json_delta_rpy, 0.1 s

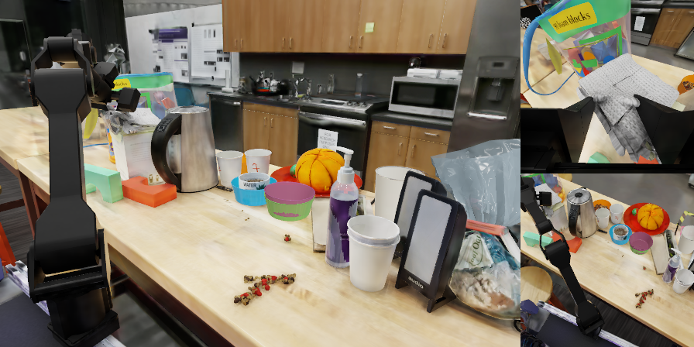R 403 490 213, 69 41 -59, 44 -89 -11, 53. Camera -166 -405 357, 78 54 -33, 57 -82 0

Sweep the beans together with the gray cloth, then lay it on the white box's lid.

{"arm": {"position": {"x": 1.2, "y": -0.1, "z": -0.6}, "rotation": {"roll": -0.3, "pitch": -0.1, "yaw": 0.1}, "grip": 0.54}}
